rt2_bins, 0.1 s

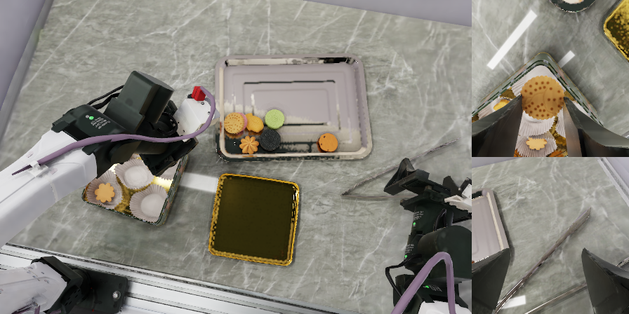R 340 -322 118, 97 -18 -18, -20 -98 -9, 83. L 293 171 100, 27 -30 -92, -72 -69 1, 46. Camera 146 4 767, 23 5 -97, 20 -98 -1

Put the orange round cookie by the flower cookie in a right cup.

0 128 128 128 128 128 128 0 127 129 126 128 128 127 154
